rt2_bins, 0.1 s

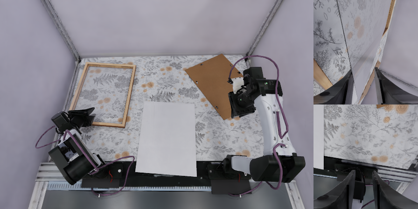R 206 -312 219, 24 6 -97, 20 -98 -1, 28. L 288 384 83, 85 -7 -51, 51 -1 86, 32. Camera -158 19 959, 49 2 -87, 1 -100 -2

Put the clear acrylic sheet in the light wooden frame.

0 128 128 128 128 128 128 172 130 128 123 129 143 129 92
